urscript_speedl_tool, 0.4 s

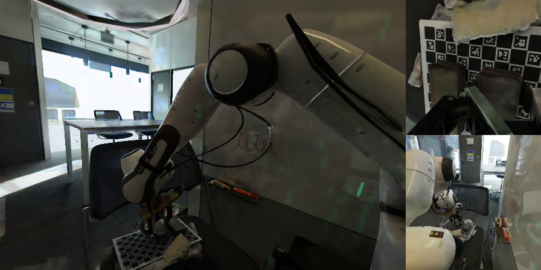R -134 491 572, 31 95 7, -72 28 -63, 50. Camera 535, 1 16 99, 100 -6 0

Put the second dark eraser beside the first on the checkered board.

speedl(in_tool([-0.003, 0.004, 0.009, 0.00, -0.01, 0.02]), a=5)
rq_move(224)
